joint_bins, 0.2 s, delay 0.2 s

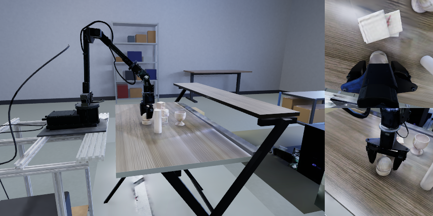R joints -5 5 39 0 47 -21, 247 -21 45, -1 -1 -100, 26 -96 1, 56. Camera 111 -864 283, 24 94 -24, 97 -24 0

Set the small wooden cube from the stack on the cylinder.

130 121 115 128 148 122 253
